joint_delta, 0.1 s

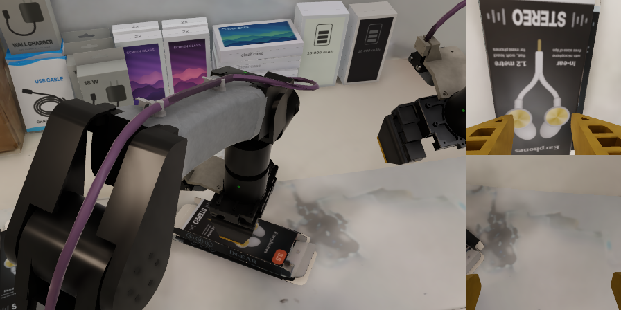R joints -13 67 67 -62 -6 -12, 271 -274 216, 48 -1 -88, 1 -100 2, 92. L joints -42 121 97 -64 -4 -96, 314 -39 70, 7 2 -100, 80 -59 5, 40. Camera -77 76 620, 68 -18 -71, -25 -97 0

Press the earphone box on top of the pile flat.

R500500500500500500501 L504472454588518523490
